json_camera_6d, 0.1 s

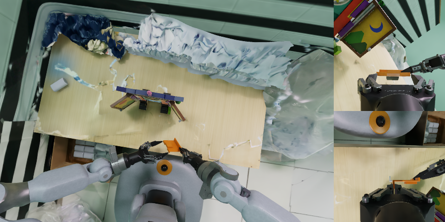R 67 180 811, -42 -24 87, -89 -10 -45, 4. L -13 175 813, 93 -27 24, 35 49 -80, 82. Camera 987, -1 -6 -100
{"right": {"position": [0.067, 0.180, 0.811], "rotation": [-0.199, 0.965, 0.171, -0.885, -0.102, -0.454], "gripper": 0.004}, "left": {"position": [-0.013, 0.175, 0.813], "rotation": [-0.102, -0.830, -0.548, 0.352, 0.485, -0.800], "gripper": 0.082}}

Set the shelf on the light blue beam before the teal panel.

{"right": {"position": [0.067, 0.180, 0.811], "rotation": [-0.200, 0.965, 0.170, -0.886, -0.103, -0.452], "gripper": 0.000}, "left": {"position": [-0.008, 0.173, 0.815], "rotation": [-0.102, -0.830, -0.549, 0.354, 0.486, -0.800], "gripper": 0.098}}
